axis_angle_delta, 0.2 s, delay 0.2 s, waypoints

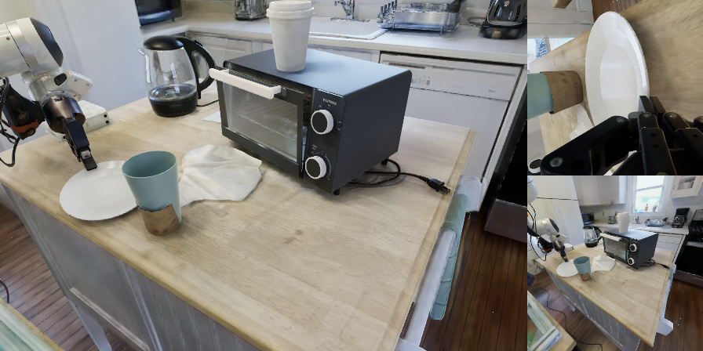R 355 112 42, -27 -76 -59, 18 56 -81, 4. Camera 20 -559 406, 70 47 -54, 53 -85 -4

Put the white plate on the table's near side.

position: -0.9 -0.6 -1.5; rotation: 0.62 -0.47 -0.63 2.3; gripper: 0.0
